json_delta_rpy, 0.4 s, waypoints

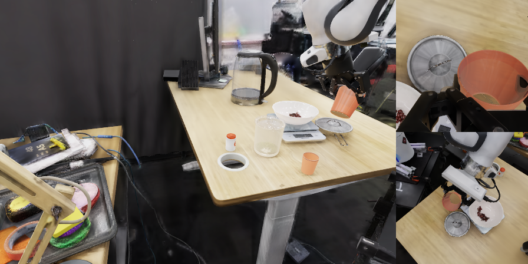R 388 -282 145, -35 -37 -86, -92 31 24, 71. Camera 207 528 411, 65 -58 -48, -67 -74 -2

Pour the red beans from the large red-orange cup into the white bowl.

{"arm": {"position": {"x": -52.7, "y": -4.2, "z": -21.9}, "rotation": {"roll": -20.4, "pitch": -0.7, "yaw": 0.8}, "grip": 0.35}}
